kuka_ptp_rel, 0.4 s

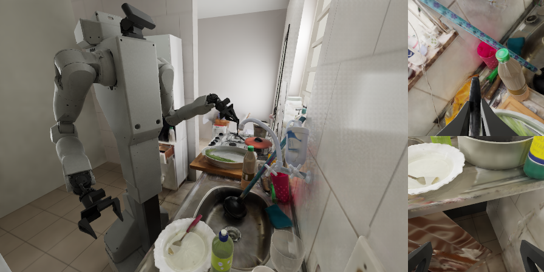R joints 44 -7 -12 118 -8 -13 12, 334 -319 92, 88 7 -47, 8 -100 0, 89. L joints -29 22 30 -137 -11 34 42, 428 391 360, 88 -12 -45, -35 -80 -48, 11. Torso joints -58. Base. Head 24 58. Camera 882 -437 601, -61 72 -34, 76 65 0

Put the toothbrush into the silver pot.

L: PTP_REL {A1 0.63, A2 -4.81, A3 5.37, A4 3.04, A5 2.45, A6 0.95, A7 -1.99}
L: GRIP(0.0)
